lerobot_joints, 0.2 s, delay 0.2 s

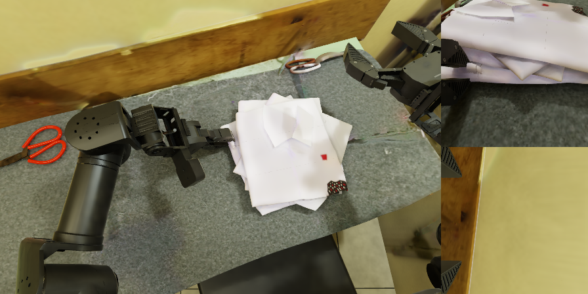R joints 6 -8 -12 -160 -17 73 4, 481 -237 280, 96 13 -25, 14 -99 3, 108. L joints -44 38 -44 -76 -39 -63 -46, 429 59 38, 5 -71 -71, -5 71 -71, 15. Camera 204 146 718, 29 -9 -95, -29 -96 0
{"right_j1.pos": 6.0, "right_j2.pos": -8.0, "right_j3.pos": -11.7, "right_j4.pos": -160.2, "right_j5.pos": -16.8, "right_j6.pos": 72.8, "right_j7.pos": 3.7, "right_grip.pos": 100, "left_j1.pos": -44.1, "left_j2.pos": 38.0, "left_j3.pos": -44.3, "left_j4.pos": -75.7, "left_j5.pos": -39.2, "left_j6.pos": -63.0, "left_j7.pos": -46.1, "left_grip.pos": 14}

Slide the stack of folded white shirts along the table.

{"right_j1.pos": 6.0, "right_j2.pos": -8.0, "right_j3.pos": -11.7, "right_j4.pos": -160.2, "right_j5.pos": -16.8, "right_j6.pos": 72.8, "right_j7.pos": 3.7, "right_grip.pos": 100, "left_j1.pos": -44.2, "left_j2.pos": 38.0, "left_j3.pos": -44.5, "left_j4.pos": -75.6, "left_j5.pos": -39.2, "left_j6.pos": -63.3, "left_j7.pos": -46.1, "left_grip.pos": 28}
